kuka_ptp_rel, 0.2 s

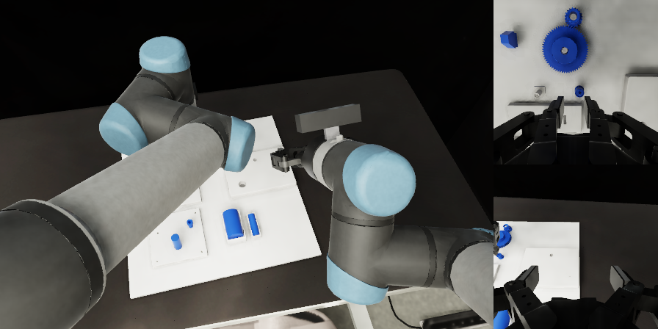R joints -189 -84 133 -183 -78 -13, 563 -154 183, 70 10 -70, 14 -99 0, 85. L joints -207 -58 90 -120 -91 -34, 636 75 63, -4 0 -100, 14 -99 0, 25. Camera 144 -13 756, 57 -4 -82, -9 -100 -1

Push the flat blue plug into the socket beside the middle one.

R: GRIP(85.0)
L: PTP_REL {A1 0.11, A2 0.14, A3 -0.15, A4 0.08, A5 -0.25, A6 0.14}
L: GRIP(25.5)
